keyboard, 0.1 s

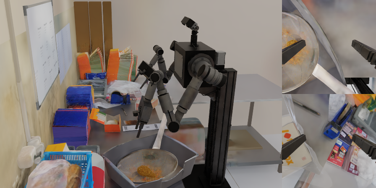R -25 715 2192, -57 82 -5, -55 -33 77, 92. L -19 712 1379, -29 96 -3, -8 1 100, 92. Camera 885, 0 34 94, 100 0 0

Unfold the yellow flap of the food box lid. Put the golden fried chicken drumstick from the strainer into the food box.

R> a7 s11 k1 e1 l1 L> d3 f1 s6 e1
